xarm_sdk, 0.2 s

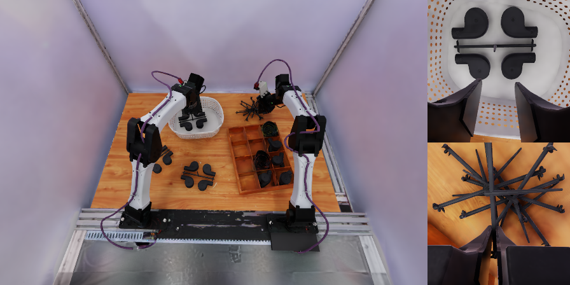R 562 -223 60, 39 52 -76, 78 -62 -2, 5. L 496 132 120, 54 12 -83, 25 -97 3, 40. Camera -110 -2 853, 51 3 -86, 2 -100 -2
right.set_servo_cartesian([562.4, -223.5, 60.5, -178.5, -40.5, 50.7])
right.set_gripper_position(50)
left.set_servo_cartesian([496.2, 131.7, 120.0, 178.0, -33.5, 15.9])
left.set_gripper_position(377)

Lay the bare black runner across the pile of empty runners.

right.set_servo_cartesian([565.8, -226.1, 57.5, -178.8, -41.6, 50.6])
right.set_gripper_position(0)
left.set_servo_cartesian([501.7, 135.9, 125.5, 179.2, -36.3, 16.9])
left.set_gripper_position(384)
